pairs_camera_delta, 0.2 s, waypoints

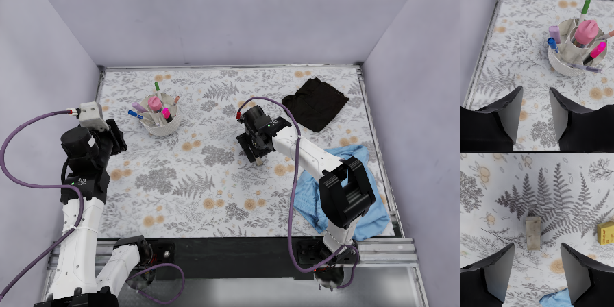R 102 1 915, -13 12 98, 86 -48 17, 61. L -352 -59 756, -16 -66 74, 98 -18 5, 37. Camera 896, -1 -37 -93

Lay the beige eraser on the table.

R: position x=-7 y=+2 z=+2 rotation rx=-0.5 ry=-0.1 rz=-0.2 grip=-1 | L: position x=+0 y=+0 z=+0 grip=+1
